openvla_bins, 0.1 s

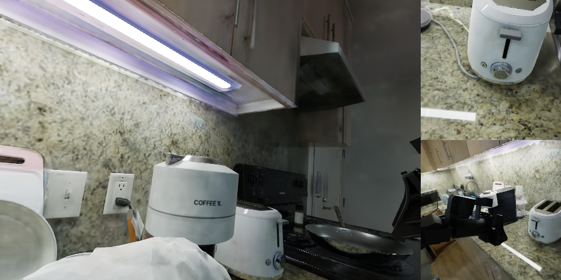R 371 176 398, -66 51 55, 67 6 74, 68. Camera 295, 11 -98 15

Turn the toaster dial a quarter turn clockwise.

125 133 135 135 126 128 235
